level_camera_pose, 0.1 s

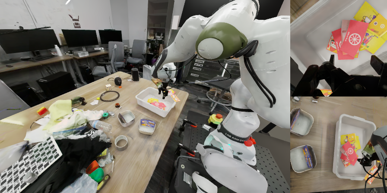R 173 526 734, -3 100 -2, -33 1 94, 74. Camera 657, 2 59 81, 100 -3 0
R543632434497600498467501594074

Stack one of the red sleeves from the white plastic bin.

R536640435500600500497500600074
